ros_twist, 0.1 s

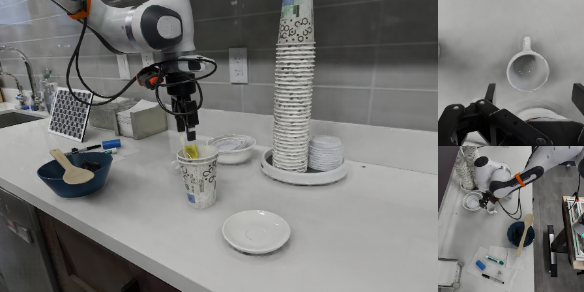R 683 -40 107, 0 0 -100, 50 87 0, 86. Camera 133 -573 341, 75 58 -33, 59 -80 -6

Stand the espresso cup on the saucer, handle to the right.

twist: {linear: {x: 0.006, y: 0.001, z: -0.118}, angular: {x: 0.00, y: 0.02, z: -0.16}}
gripper: {position: 0.086}
